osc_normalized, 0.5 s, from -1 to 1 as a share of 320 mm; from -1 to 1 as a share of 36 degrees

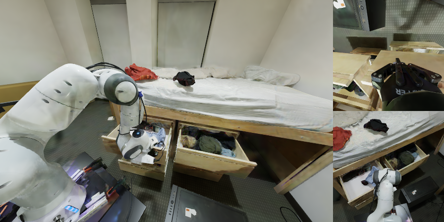R 461 -126 -515, 30 -8 -95, -27 95 -17, 0. Camera 54 -431 201, 78 40 -48, 48 -87 6

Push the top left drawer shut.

[0.120, 0.037, 0.001, -0.012, -0.044, 0.050, 1.00]
